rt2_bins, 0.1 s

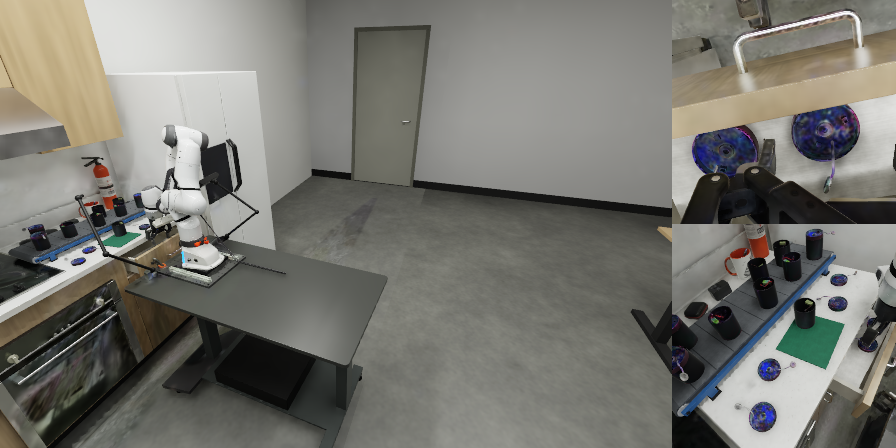R 326 -62 126, 5 0 -100, 17 99 1, 83. Camera -1264 1089 1081, 33 -83 -45, -93 -37 0

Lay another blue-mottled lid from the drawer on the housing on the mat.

0 128 128 128 128 128 128 1
